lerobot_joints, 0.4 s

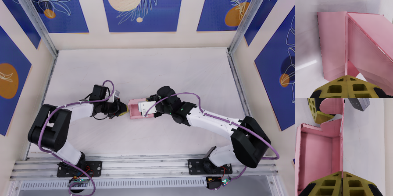R joints 45 79 45 -3 -3 -62, 278 -16 142, 52 61 -60, 72 6 69, 1. L joints -18 92 39 -4 44 -40, 279 91 55, 15 -78 -61, 7 -61 79, 0. Camera -179 -11 955, 51 -1 -86, -2 -100 0
{"right_j1.pos": 45.0, "right_j2.pos": 78.7, "right_j3.pos": 44.8, "right_j4.pos": -3.1, "right_j5.pos": -3.3, "right_j6.pos": -61.7, "right_grip.pos": 1, "left_j1.pos": -17.7, "left_j2.pos": 91.8, "left_j3.pos": 39.0, "left_j4.pos": -3.8, "left_j5.pos": 44.4, "left_j6.pos": -39.7, "left_grip.pos": 0}

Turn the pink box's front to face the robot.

{"right_j1.pos": 45.1, "right_j2.pos": 78.8, "right_j3.pos": 45.0, "right_j4.pos": -2.8, "right_j5.pos": -3.0, "right_j6.pos": -61.8, "right_grip.pos": 0, "left_j1.pos": -18.5, "left_j2.pos": 90.9, "left_j3.pos": 38.6, "left_j4.pos": -3.9, "left_j5.pos": 43.8, "left_j6.pos": -39.8, "left_grip.pos": 0}
